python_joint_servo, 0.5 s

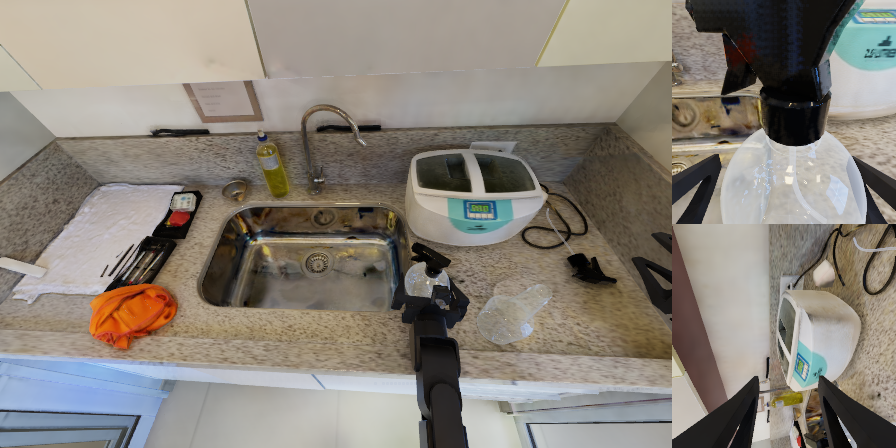R joints -27 -1 11 -113 -95 -63 -4, 545 -110 243, 95 17 -25, -24 -7 -97, 47. L joints 15 -2 -4 74 2 -1 -7, 580 176 56, 99 -8 -13, -8 -100 -1, 98. Camera 315 324 596, 62 9 -78, 6 -100 -7
right.servo_j([-0.465, -0.013, 0.186, -1.964, -1.665, -1.106, -0.067])
right.gripper.move(0.047)
left.servo_j([0.267, -0.029, -0.076, 1.296, 0.034, -0.015, -0.117])
left.gripper.move(0.098)

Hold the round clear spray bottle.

right.gripper.move(0.048)
left.servo_j([0.280, -0.031, -0.111, 1.243, 0.061, 0.000, -0.073])
left.gripper.move(0.100)
